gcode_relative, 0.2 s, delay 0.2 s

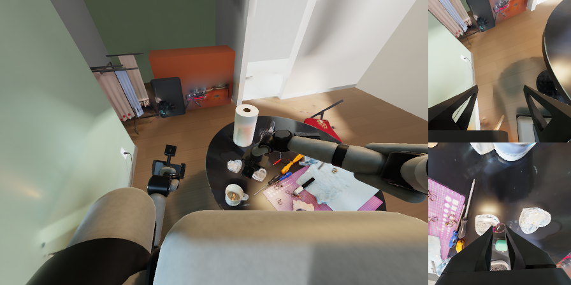R 457 -118 78, -1 -2 -100, 51 86 -2, 22. L 457 269 105, 76 14 -64, 0 -98 -21, 89. Base. Camera 62 61 668, 70 1 -72, 1 -100 -1

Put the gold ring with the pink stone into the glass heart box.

T1 G91 G1 X17.5 Y25.5 Z-7.6 A0.2 B-0.3 C-1.7 S11.5
T2 G91 G1 X0.0 Y0.0 Z0.0 A0.0 B0.0 C0.0 S89.1
M100 (base) 0.0 0.0 0.2
